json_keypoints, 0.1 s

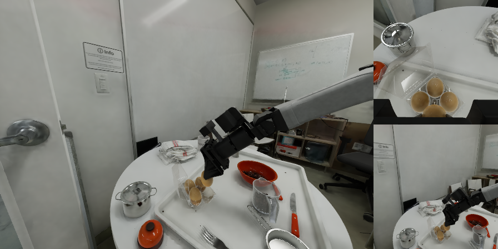R 597 188 122, 68 23 -69, 32 -95 0, 35. Camera 411 535 400, 62 -74 -25, -76 -64 2
{"arm": {"points": [514.8, 160.5, 205.5, 587.9, 213.9, 122.2, 605.5, 162.1, 122.4]}}

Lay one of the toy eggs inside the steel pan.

{"arm": {"points": [514.1, 160.2, 215.3, 588.5, 212.2, 132.7, 604.9, 164.0, 132.8]}}
